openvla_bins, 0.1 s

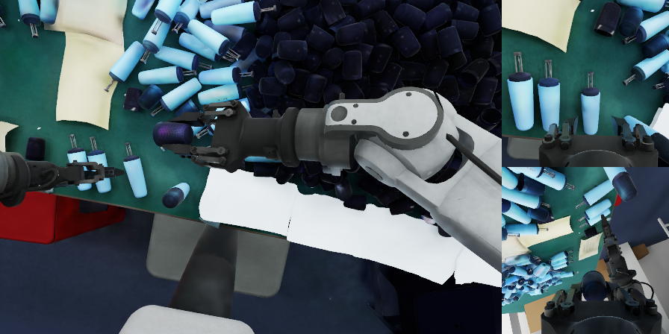R -116 -47 449, -92 -7 39, -17 96 -23, 36. L -287 14 638, 42 0 91, 90 -12 -42, 53. Camera 721, 1 12 -99

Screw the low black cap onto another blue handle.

128 128 128 128 128 128 0 129 127 127 129 128 129 152
